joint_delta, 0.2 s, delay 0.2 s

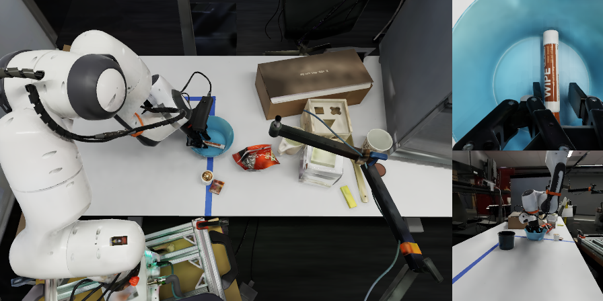R joints -13 31 -22 -133 -45 157 -51, 370 -333 26, -23 -39 -89, -87 49 1, 36. Camera -167 -259 1012, 43 -13 -89, -28 -96 0

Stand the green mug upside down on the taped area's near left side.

R510513487515496497511499
